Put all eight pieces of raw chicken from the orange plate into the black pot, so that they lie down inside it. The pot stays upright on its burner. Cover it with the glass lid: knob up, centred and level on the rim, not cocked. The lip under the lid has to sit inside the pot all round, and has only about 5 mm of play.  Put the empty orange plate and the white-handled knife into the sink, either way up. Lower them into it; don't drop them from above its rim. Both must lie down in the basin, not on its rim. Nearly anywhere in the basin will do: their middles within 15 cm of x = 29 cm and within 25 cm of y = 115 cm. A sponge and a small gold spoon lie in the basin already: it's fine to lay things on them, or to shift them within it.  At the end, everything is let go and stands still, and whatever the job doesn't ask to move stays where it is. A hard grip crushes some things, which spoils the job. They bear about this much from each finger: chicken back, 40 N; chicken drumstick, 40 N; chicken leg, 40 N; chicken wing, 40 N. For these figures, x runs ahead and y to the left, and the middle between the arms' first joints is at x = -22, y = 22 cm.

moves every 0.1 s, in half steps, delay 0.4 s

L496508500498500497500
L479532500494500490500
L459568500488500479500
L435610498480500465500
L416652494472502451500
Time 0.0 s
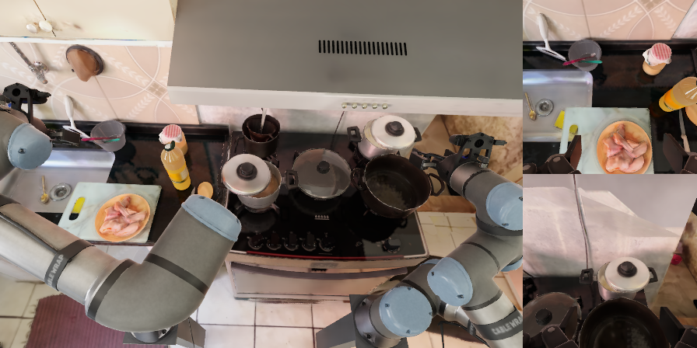C557 R619664376502554584600501497088 L367667380501588547600499498088

L405692487466502439500
L404724476464504428500
L411746465462504420500
L437694469472504438500
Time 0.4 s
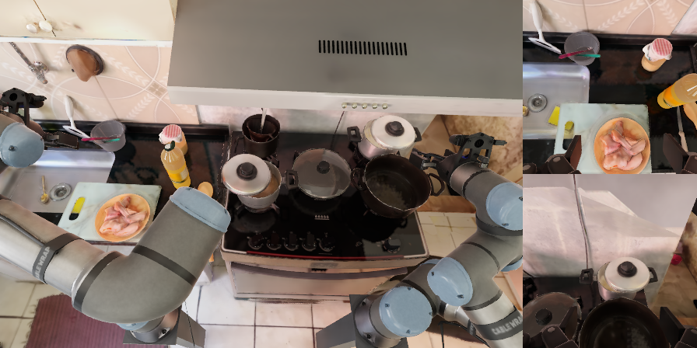C557 R619664376502554584600501497088 L363674380508590543600491498088

L451698461474504434500
L464698456475504431500
L475706448477504426500
L486704443478504425500
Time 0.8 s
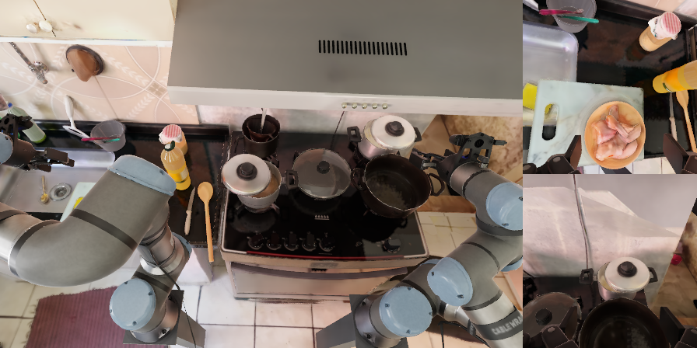C557 R619664376502554584600501497088 L351699378534589530593464501088

L496686445480504428500
L505654451484504440500
L506614462490502453500
L506574474494502469500
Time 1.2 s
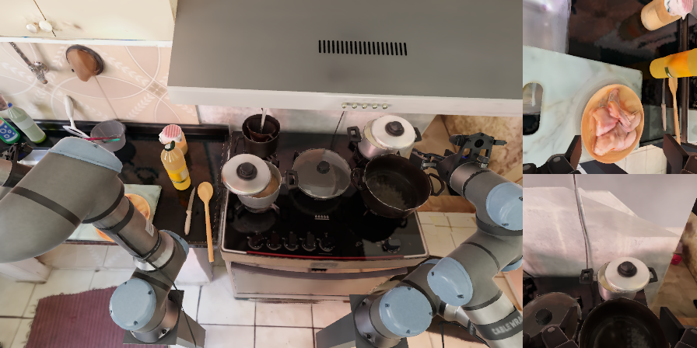C557 R619664376502554584600501497088 L346724373559579520579439504088

L503542485497500483500
L502522492498500492500
L500510496
L501504497
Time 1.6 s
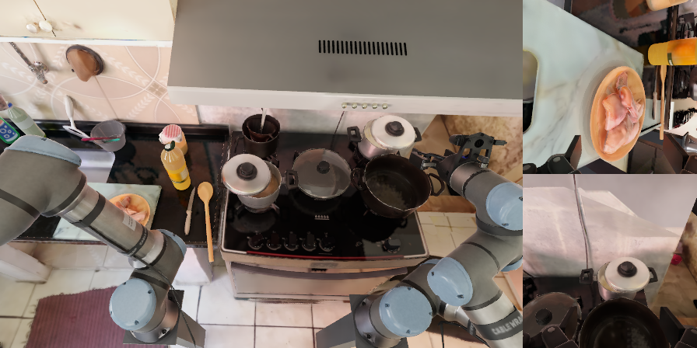C557 R619664376502554584600501497088 L346743367577562514561421508088

hold
hold
hold
hold
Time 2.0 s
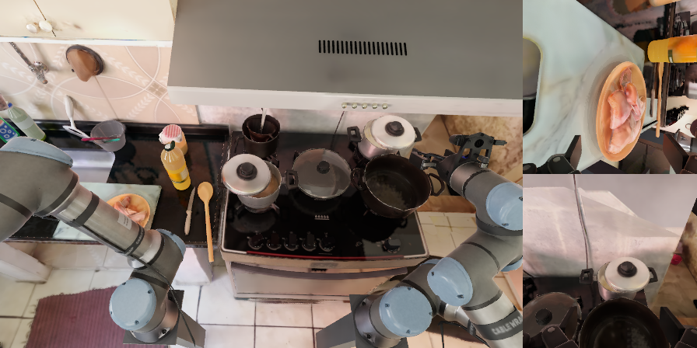C557 R619664376502554584600501497088 L347747366581558513557418509088

R509504495500496500500 L502510499500500500460
R517510490497490499500 L502518496500500500460
R524514486496486498500 L504526495500500500460
R530518483495484498500 L504532495
R533520481496482498500 L504536495502500499460
R535520480496480498500 L504538495502500499464
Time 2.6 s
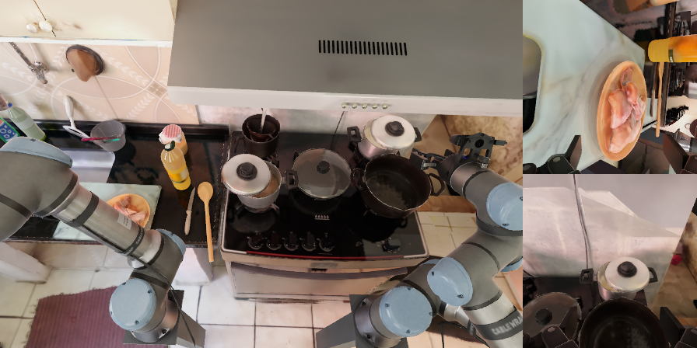C557 R619663375502554584600501497088 L347747366581558513557418509088

R535520480496480498500 L506538494502500499472
R538520481496480498500 L506538494500500500472
R538520481495480498500 L506538494500500500487
R538520481495480498500 L507536496
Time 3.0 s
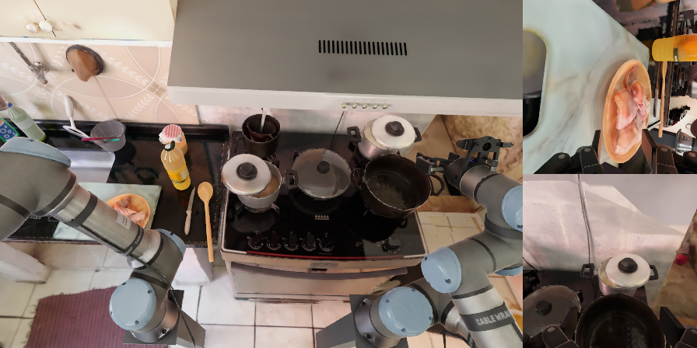C557 R623665373497556583600500504088 L347751365581558513557418509048

R537518479495480498500 L511534496
R537518479496480498500 L517532497
R537518479496480498500 L522526499
R537518479496480498500 L526520501
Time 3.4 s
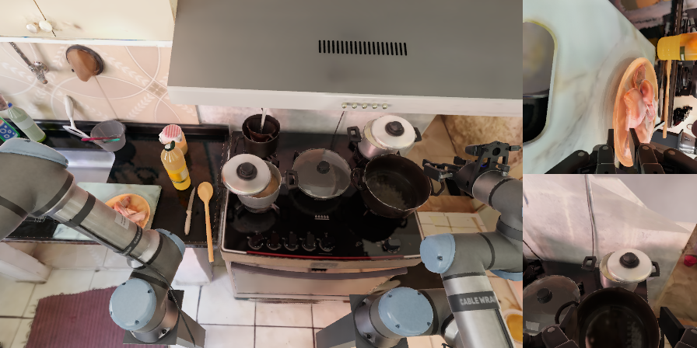C557 R627668371491558581599499512088 L348755365581557513557418509020

R538518481496480498500 L530514504
R538518481495480498500 L533510506
R538518481495480498500 L532506507
R538518478495480498500 L532504507
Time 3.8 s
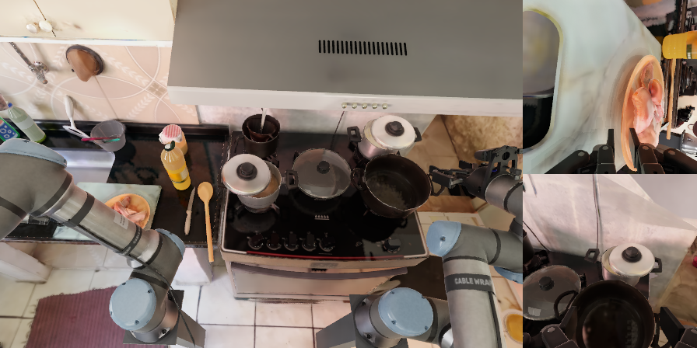C557 R631671368484559579598499520088 L349759364581557513557418509020

R538518478496480500500 L529506507
R538518478497480499500 L526508506
R537518479497480499500 L518506504501500502481
R537518479496480498500 L511504503501500502481
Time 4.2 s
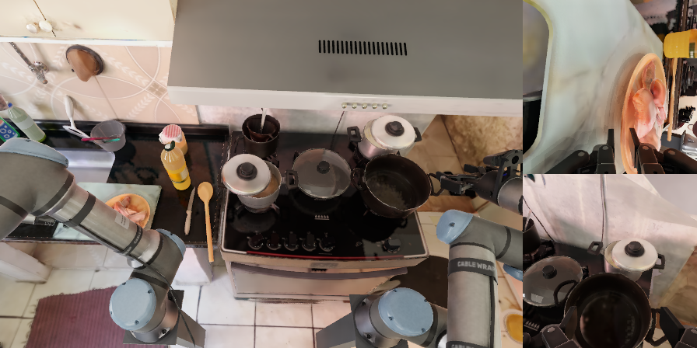C557 R636673366479561576596498529088 L353761364581557513556418509020

R537518479495480498500 L506502503501500502481
R537518479495480498500 L504500502
R537518479495480498500 L501498502500502500495
R538518478495480498500 L501498502500502500495
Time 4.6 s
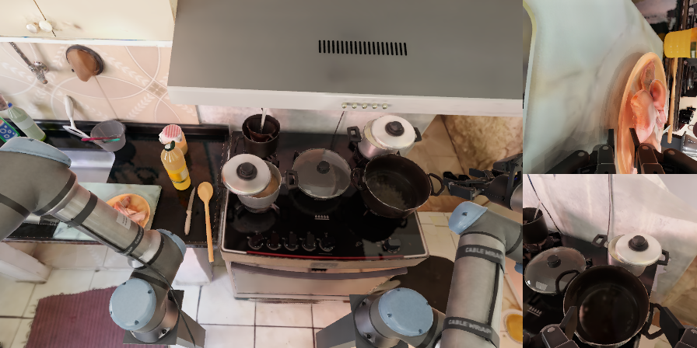C557 R640676363473563573593498537088 L356762365581557513556418509019

R538518478496480498500 L499498503500500500495
R539518480496480498500
R538518481496480498500
R537518479495480498500
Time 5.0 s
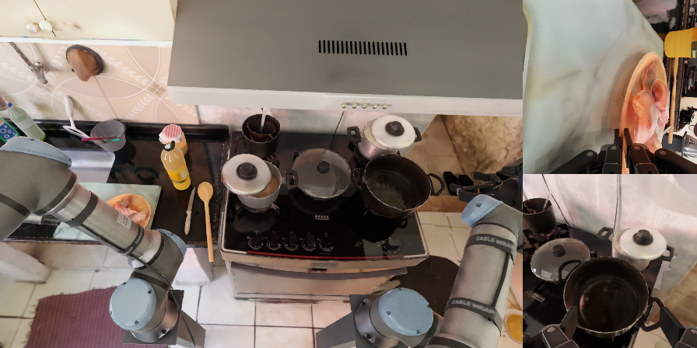C557 R645678361467565569590498544088 L357762365581557513557418509006

R528514484497486499500
R526512485497486499500 L499494498501500497495
R524512486497488499500 L499488498
R524510486497488499500 L499484498502500495495
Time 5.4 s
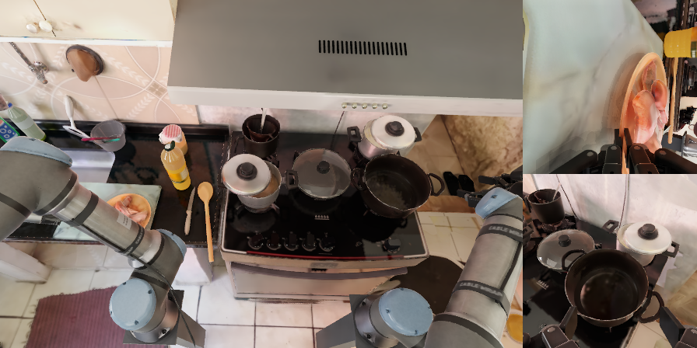C557 R649680358462567564585498552088 L357762365581557513557418509006

R523510487497488499500 L501482497502500495495
R523510487497488499500 L502480499501500493495
R522510490497488499500 L502480499501500493496
R520510491497490499500 L502480499501500493496
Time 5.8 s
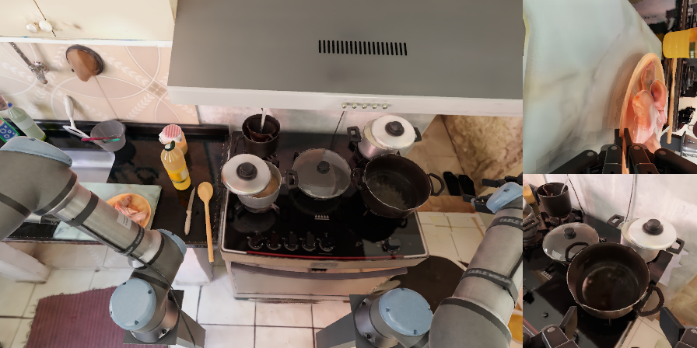C557 R652682356459568561582499557088 L357761365581557513556418509006

R518508492497490499500 L502482499501500493496
R516508491497492499500 L502484499502500495496
R516506491497492499500 L502486499
R514506492497494499500 L502488499502500495496
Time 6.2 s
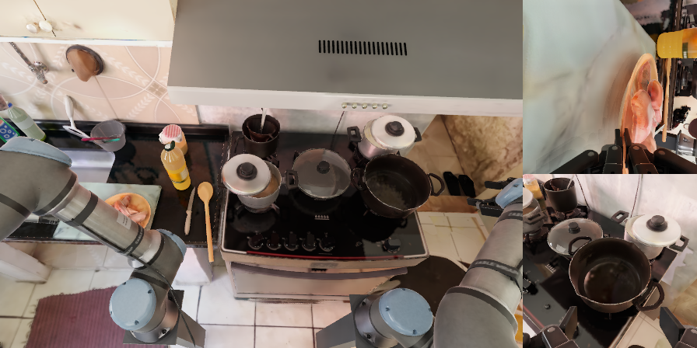C557 R655684355456569558579499561088 L357759365583555513554416509005

R512506493499494498500 L502490499
R513506495 L502490499
R511504496500496500500 L502492499500500496496
R511504496500496500500 L502492499
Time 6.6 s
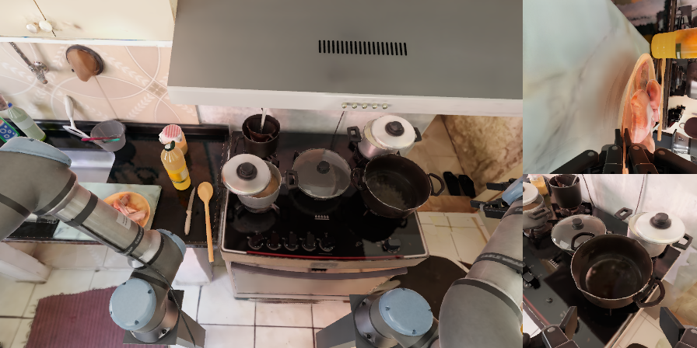C557 R657685354454569556577499564088 L357757365584553513552415508005

R509504495 L502494499
R509504495498496501500 L502494499500500496496
R507504496 L502494499
R507502496497496499500 L502494499
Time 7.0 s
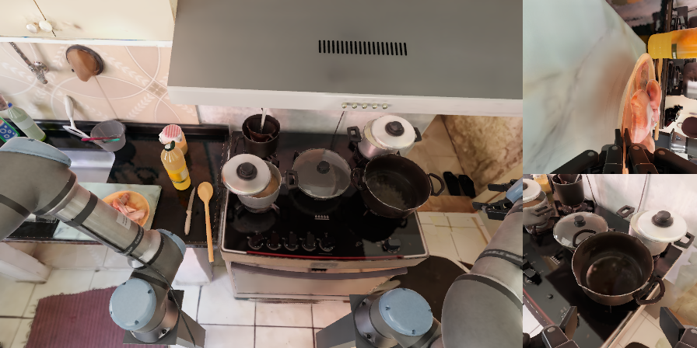C557 R658685353453570554575499566088 L357756365584552514551414508005

R507502496 L503496498
R508502498499496498500 L503496498500500496496
R508504498 L503496498
R508504498500496500500 L502494499
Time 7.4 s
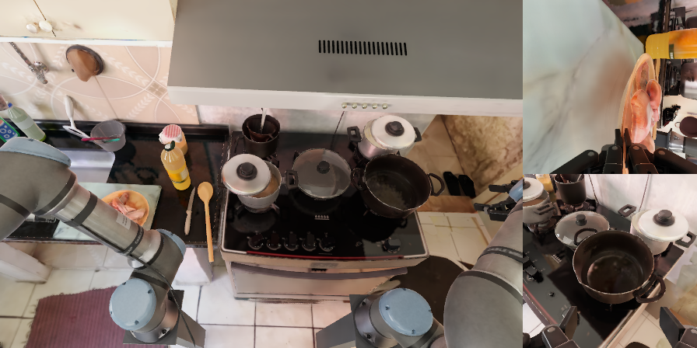C557 R659686352452570553574500567088 L357755365585551513550414508005

R509504495 L502494499
R507504496500496500500 L502496499
R507502496
R503500498
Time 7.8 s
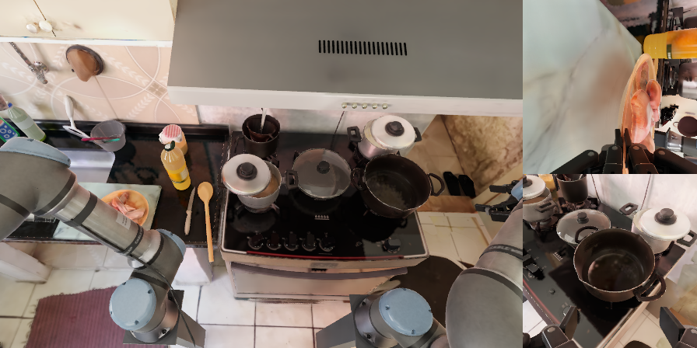C557 R660686352452570552573500568088 L357754365586550513549413508005

R504500500
hold
hold
hold
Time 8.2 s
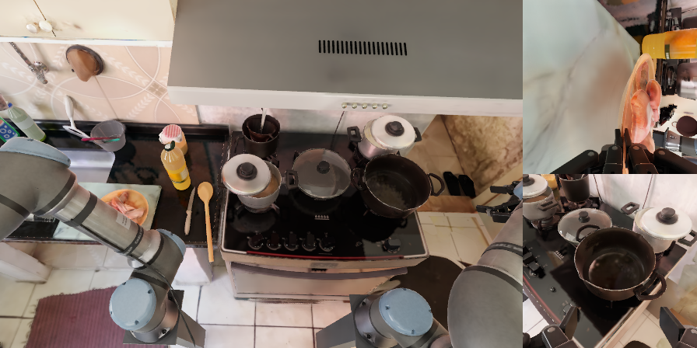C557 R661687352451570551572500569088 L357753365586550513549413508005

hold
hold
hold
hold
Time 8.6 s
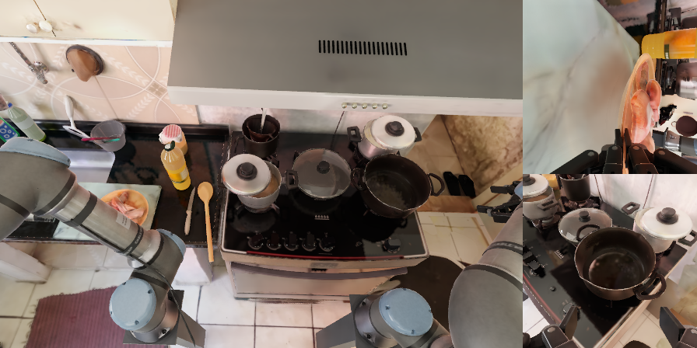C557 R661687352451570551572500569088 L357753365586549513549413508005

L501492511500498500496
L501474538498488504496
L503442579496476509496
L505400626495460516496
L511358666496446518496
L523314696501436518496
L523344659502448512496
L538316665508446507496
L553294663513446502496
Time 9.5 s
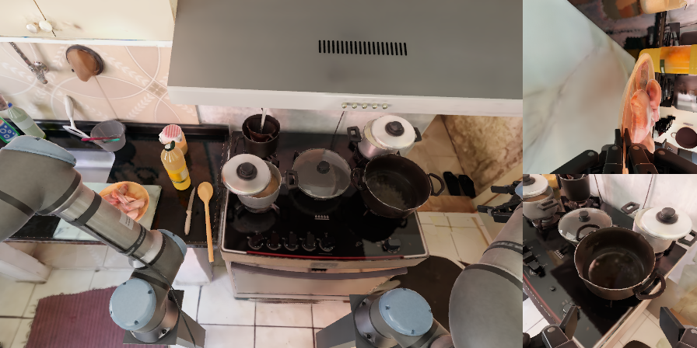C557 R661687352451570551572500569088 L357748373583552520550415514005

L546332626512458500496
L559310625516458496496
L567308611517462490496
L572310599519466489496
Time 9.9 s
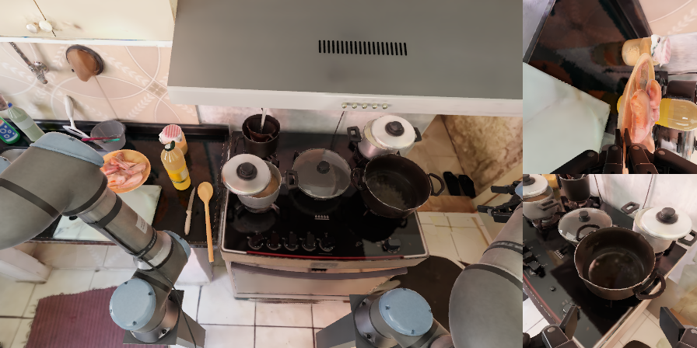C557 R661687352451570551572500569088 L360728394573556539550417526005

L563340579516474488496
L547388551512484493496
L528430530507490496496
L516462516503496498496
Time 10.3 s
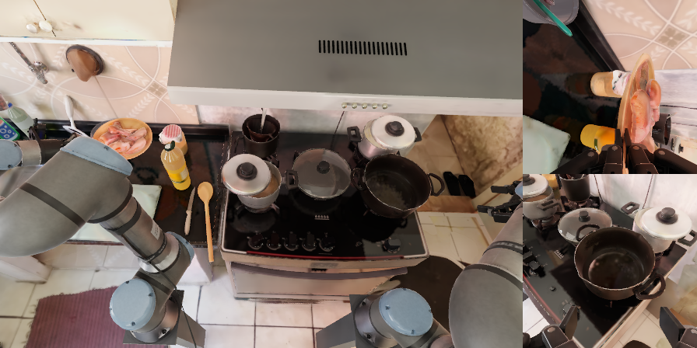C557 R661687352451570551572500569088 L366706410565553555544415530005

L507478508
L505488504
L502490503
L501494502
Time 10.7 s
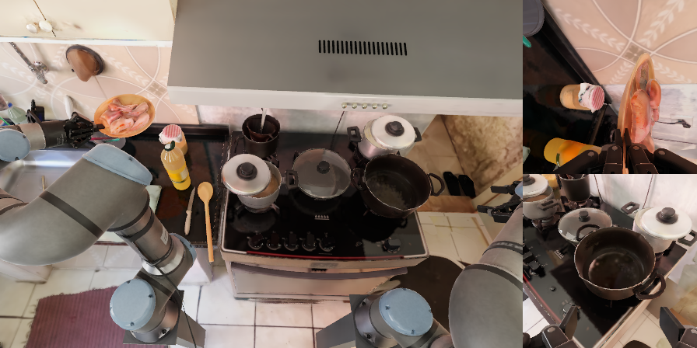C557 R661687352451570551572500569088 L373691417562547563538412529005

L501496502
hold
hold
L504500500
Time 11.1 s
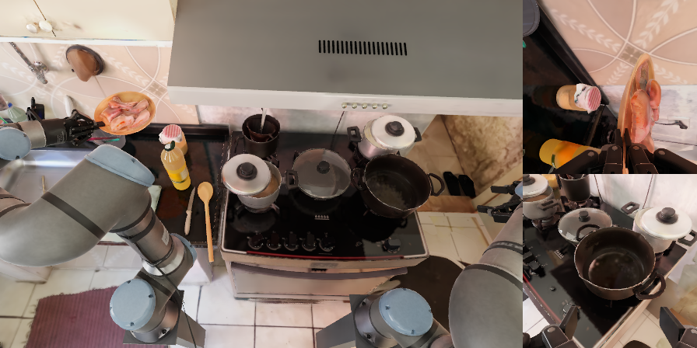C557 R661687352451570551572500569088 L373689418561547564537412529005

L521500504
L545500511497502502496
L577500518493502504496
L611498525491504505496
L643496525491506508496
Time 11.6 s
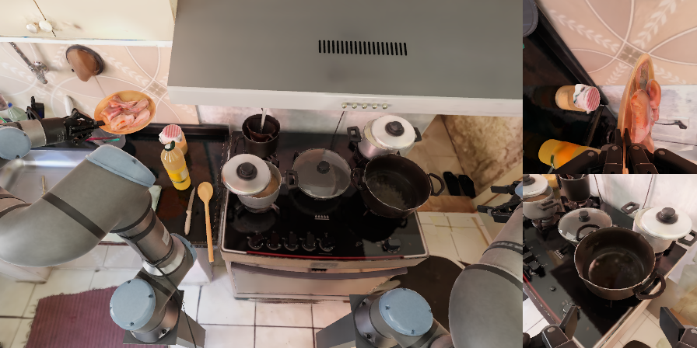C557 R661687352451570551572500569088 L374688418561547564538412528005

L672492524489506509496
L698488521489506509496
L720482511492504509496
L737478501493502508496
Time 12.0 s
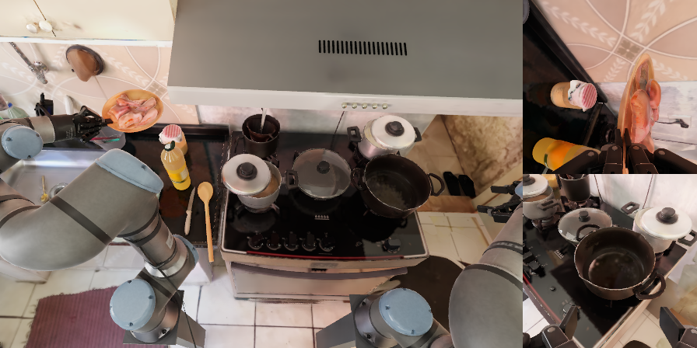C557 R661687352451570551572500569088 L382688420561549562539413530005

L749472485497502506496
L756468470
L696474469
L696472456503500498496
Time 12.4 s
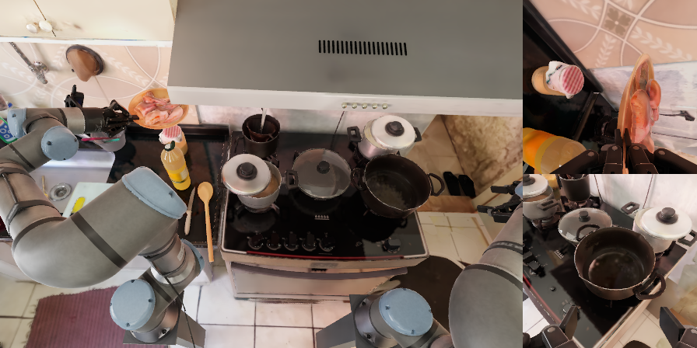C557 R661687352451570551572500569088 L404686423561554559543416532005

L695470443506500494496
L707464427508500493496
L712460412508502491496
L705460400509502488496
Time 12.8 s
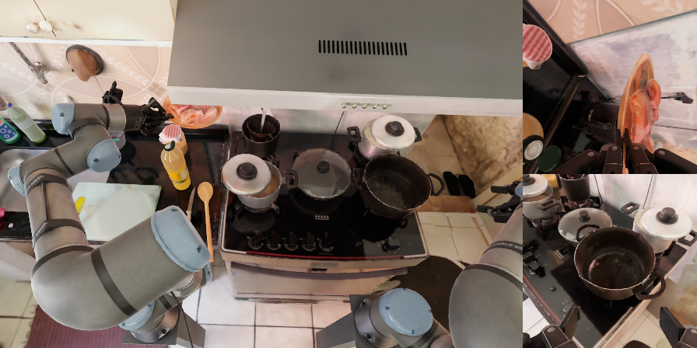C557 R661687352451570551572500569088 L433682421560556558545417533005

L688460394510502485496
L666464395509502483496
L640468402507502484496
L611476416507502487496
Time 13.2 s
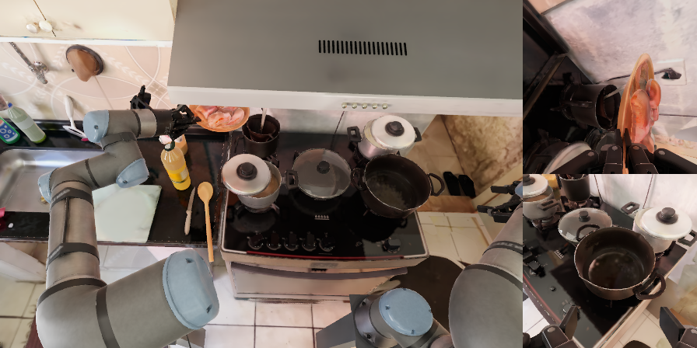C557 R661687352451570551572500569088 L457677414561552559543415530005

L579484437504502491496
L548492459503502494496
L526498476
L512502489
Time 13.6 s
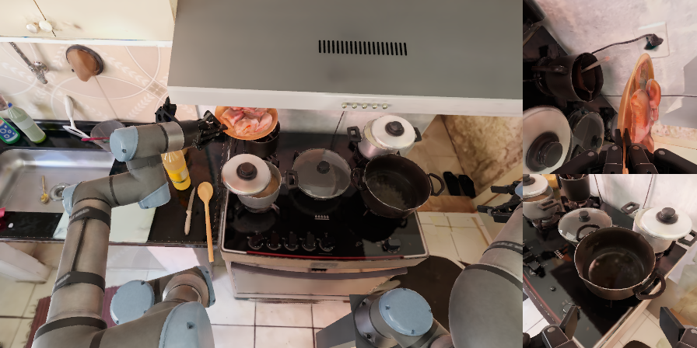C557 R661687352451570551572500569088 L478672401565546560538411526005

L506502494
L502504496
hold
hold
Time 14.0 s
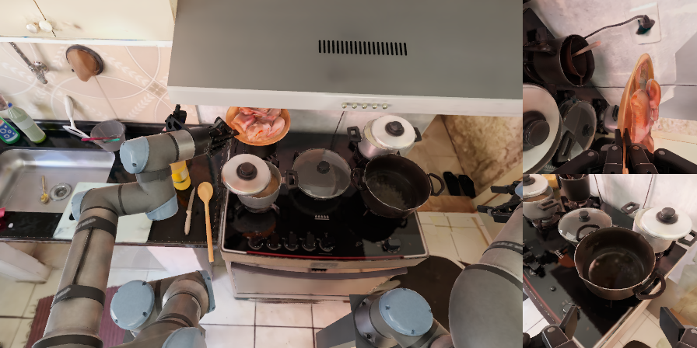C557 R661687352451570551572500569088 L486670395567543561536410524005

hold
hold
hold
L503500505
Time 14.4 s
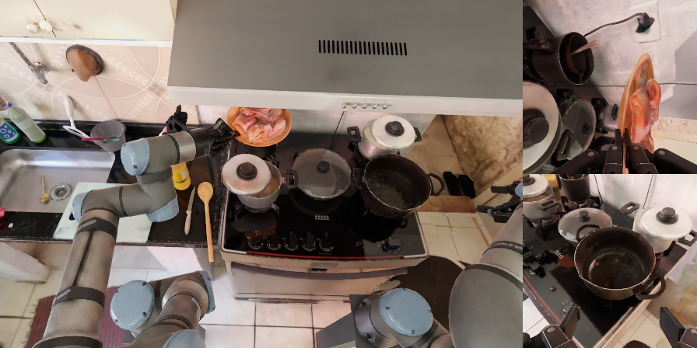C557 R661687352451570551572500569088 L487670395567542561535410524005

L514502513497500502496
L534506524494502506496
L561508539489502509496
L592516553486502512496
L630524567486502515496
L673534574486500515496
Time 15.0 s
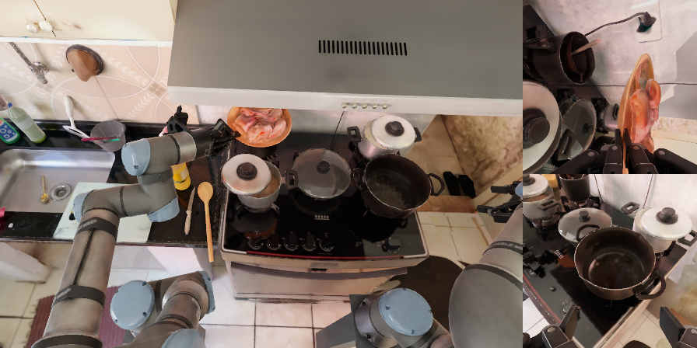C557 R661687352451570551572500569088 L487671395567543560535410525005

L717544575488500516496
L763556563492498514496
L715546544496498509496
L747556523498496505496
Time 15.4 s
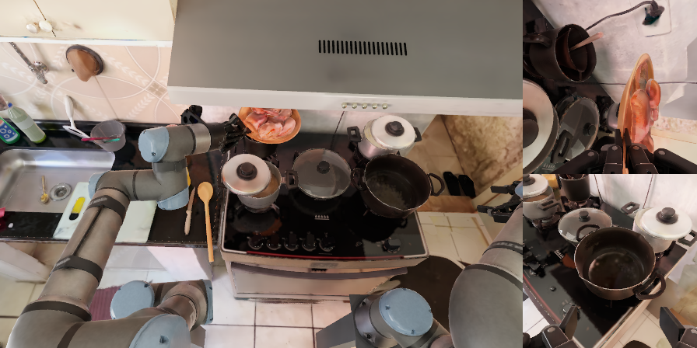C557 R661687352451570551572500569088 L497673401566549557540413529005

L776566496499494503496
L726554489
L760566461502494499496
L692550462
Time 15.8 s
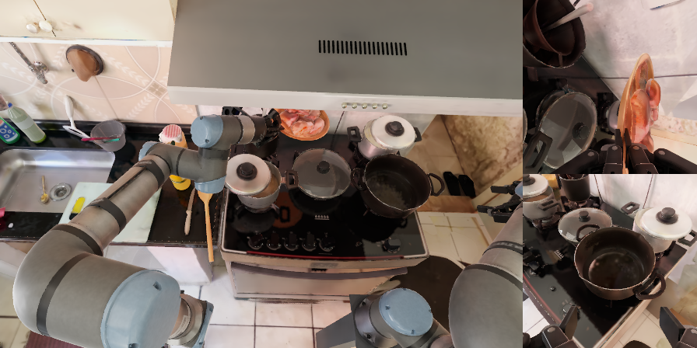C557 R661687352451570551572500569088 L523679409562556555545417533005

L727564434504494495496
L749576400507494492496
L705562412505496493496
L719570383506496490496
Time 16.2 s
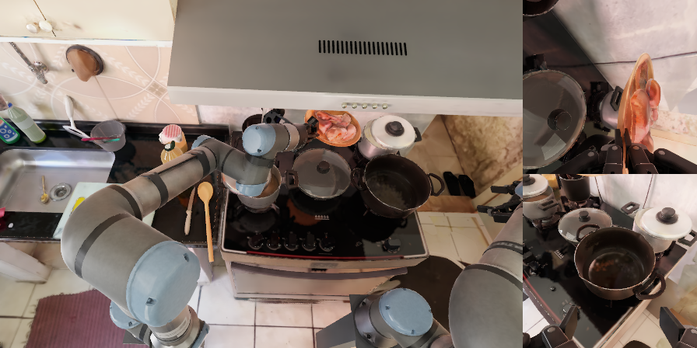C557 R661687352451570551572500569088 L553687408561557556545418535005

L711574365505496488496
L663558390504496491496
L654560378505496488496
L629552388503496489496
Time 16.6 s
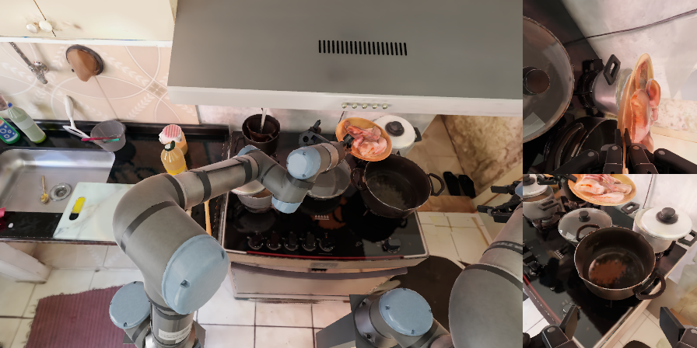C557 R661687352451570551572500569088 L579695399561554558543416534005

L603542405504496491496
L572530432502498492496
L543516458
L522508478
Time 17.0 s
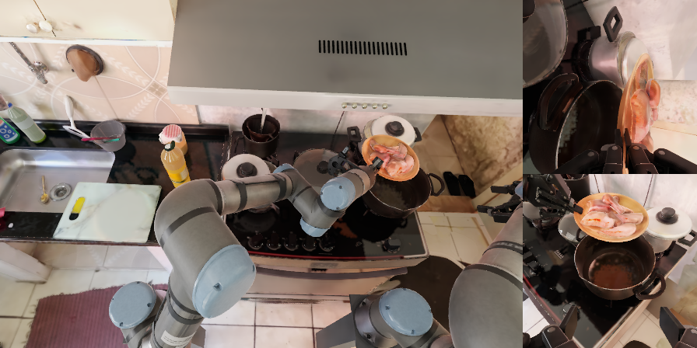C557 R661687352451570551572500569088 L601703385562551560539414533005

L512502489
L507500496
L503498498
hold
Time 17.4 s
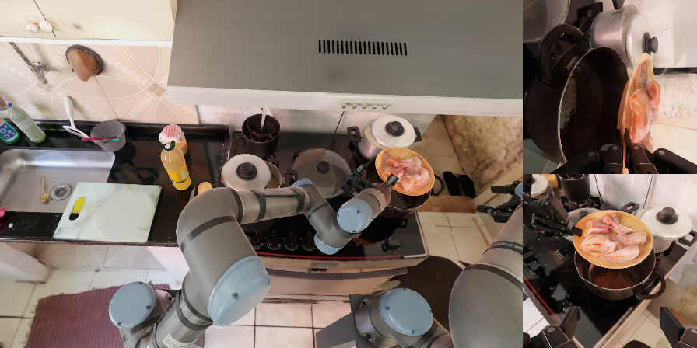C557 R661687352451570551572500569088 L611707375563548561536412533005

hold
hold
hold
hold
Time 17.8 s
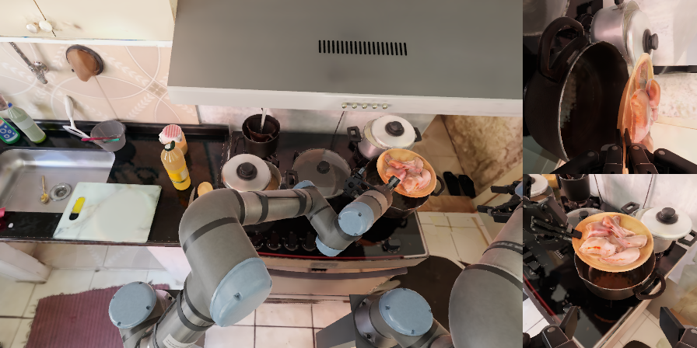C557 R661687352451570551572500569088 L612707374563548561535412533005

hold
L500512504493500499496
L499522507487500498496
L499534510480500497496
L500542512476498495496
L500548512470498496496
L499552510466498496496
L499552510456500500496
L499552510446500503496
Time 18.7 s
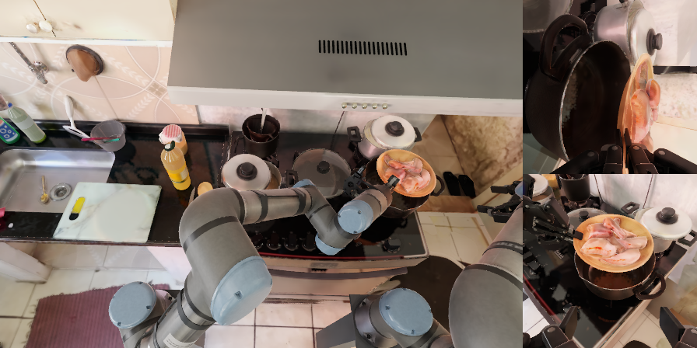C557 R661687352451570551572500569088 L612709375564549559534413536005

L500546509440500504496
L499540507436500504496
L498526505438500505496
L498518504443500505496
